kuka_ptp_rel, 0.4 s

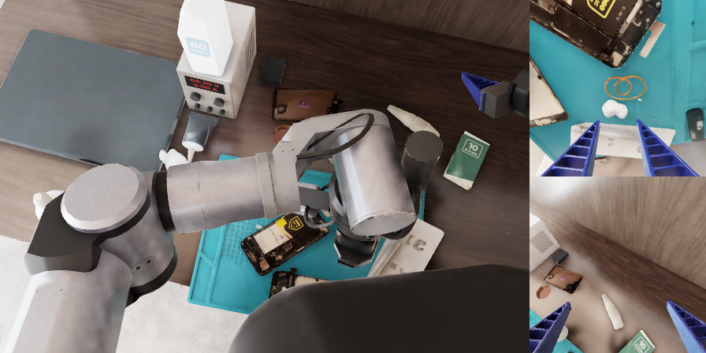R joints -17 -46 -28 -131 -60 91 -81, 435 -314 243, 77 24 -60, 26 -96 -5, 103. L joints -80 10 -66 -83 72 85 -58, 264 -140 38, -6 -12 -99, 87 -50 1, 42. Camera 131 32 777, 33 -4 -94, -11 -99 0

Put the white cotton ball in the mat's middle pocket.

L: PTP_REL {A1 -1.92, A2 0.73, A3 -2.71, A4 0.65, A5 2.86, A6 -2.64, A7 1.30}
L: GRIP(41.9)
